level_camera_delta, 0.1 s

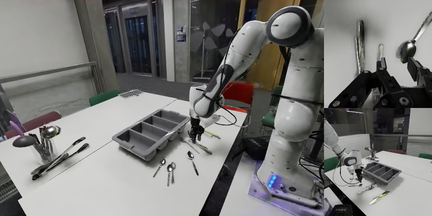R 177 583 777, 1 100 -4, -78 -2 -62, 40. Camera 689, -2 42 91, 100 6 0

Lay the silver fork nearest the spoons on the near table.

R498520523502506500501
